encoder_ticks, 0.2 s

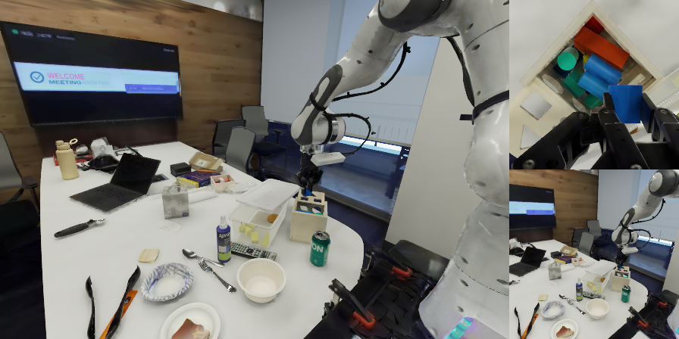R joints -18 27 -4 -122 3 148 -12, 533 -212 218, -1 0 -100, 21 98 0, 30. Camera 43 505 609, 71 -62 -34, -65 -76 3
1844,2354,2003,665,2077,3728,1908,30

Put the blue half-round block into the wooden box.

1824,2392,2009,707,2083,3732,1876,0
